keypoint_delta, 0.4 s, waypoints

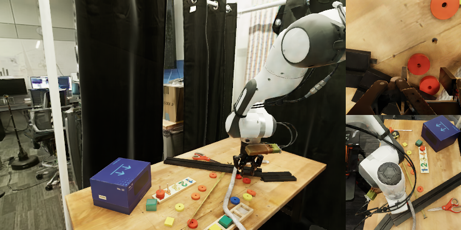R 333 493 800, 0 100 0, -99 0 -15, 46. Camera 537, -1 24 97, 100 2 0

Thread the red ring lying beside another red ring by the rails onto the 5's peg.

R502523502505499501496499499
